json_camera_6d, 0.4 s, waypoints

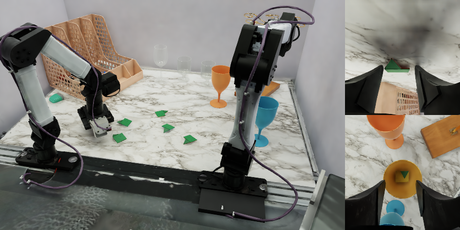R 291 -158 1075, -30 15 94, 92 -22 33, 52. L -313 25 1167, -11 72 69, -86 27 -42, 56. Camera 687, 0 -83 -56
{"right": {"position": [0.291, -0.158, 1.075], "rotation": [-0.254, -0.964, 0.076, 0.918, -0.216, 0.331], "gripper": 0.052}, "left": {"position": [-0.313, 0.025, 1.167], "rotation": [0.492, 0.640, -0.591, -0.864, 0.274, -0.422], "gripper": 0.056}}

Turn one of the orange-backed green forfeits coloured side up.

{"right": {"position": [0.291, -0.158, 1.075], "rotation": [-0.255, -0.964, 0.076, 0.918, -0.216, 0.332], "gripper": 0.052}, "left": {"position": [-0.312, 0.022, 1.168], "rotation": [0.492, 0.644, -0.586, -0.864, 0.278, -0.420], "gripper": 0.050}}
